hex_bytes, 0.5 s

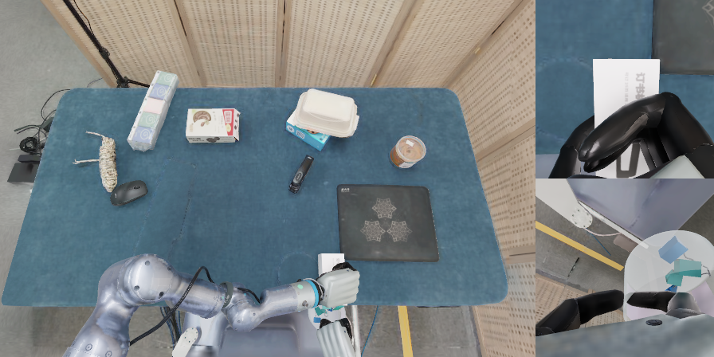R 199 918 -119, 32 92 21, -55 0 83, 1, tips 5 101 102, -10 110 137, -18 87 88, -34 86 78, -50 86 70. L 172 811 13, 0 98 21, 100 1 -1, 53, tips -8 91 121, 4 134 142, 15 84 91, 30 86 78, 46 87 67. Camera 851, 0 94 34, 100 0 0

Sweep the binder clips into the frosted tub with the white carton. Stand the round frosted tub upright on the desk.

8037FF803800800800FFF800800800800800800800800800800800800800800800A8B702588800800800ED37FF8097F4800800800800800800800800800800800800
